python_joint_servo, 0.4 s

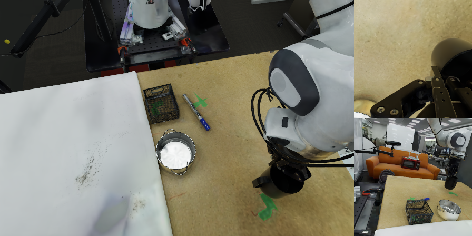R joints 22 47 -7 -77 7 124 87, 706 214 135, 0 0 -100, 97 25 0, 5. Camera 820 -67 701, -46 10 -88, 21 98 0
arm.servo_j([0.385, 0.816, -0.124, -1.352, 0.120, 2.165, 1.520])
arm.gripper.move(0.005)

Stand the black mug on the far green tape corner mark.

arm.servo_j([0.366, 0.986, -0.144, -1.093, 0.139, 2.073, 1.609])
arm.gripper.move(0.000)
